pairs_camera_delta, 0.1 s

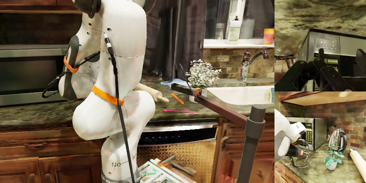R -316 -10 1054, -41 38 83, -85 18 -50, 54. Camera 435, 0 -95 -32

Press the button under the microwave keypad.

position x=-17 y=+26 z=+47 rotation rx=+1.9 ry=+2.1 rz=+3.0 grip=-40
